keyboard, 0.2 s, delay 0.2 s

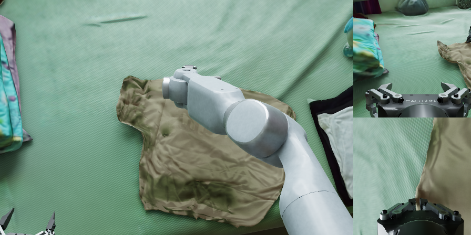R 45 1158 577, 7 85 52, -2 52 -85, 10. L -350 982 125, 6 56 83, 100 1 -8, 101. Camera 1188, 0 94 35, 100 0 0

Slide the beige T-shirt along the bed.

R> d1 f1 x10
